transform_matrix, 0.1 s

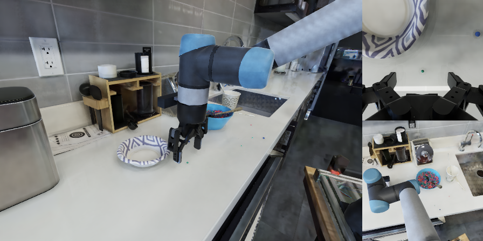R 502 81 189, 0 0 -100, -27 -96 0, 85. Camera 363 477 476, 36 -84 -41, -91 -41 5
matrix: 0.964 -0.267 -0.001 0.502 -0.267 -0.964 -0.001 0.081 -0.001 0.002 -1.000 0.189; gripper: 0.085

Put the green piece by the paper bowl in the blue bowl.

matrix: 0.964 -0.267 -0.002 0.502 -0.267 -0.964 -0.001 0.082 -0.001 0.001 -1.000 0.189; gripper: 0.081
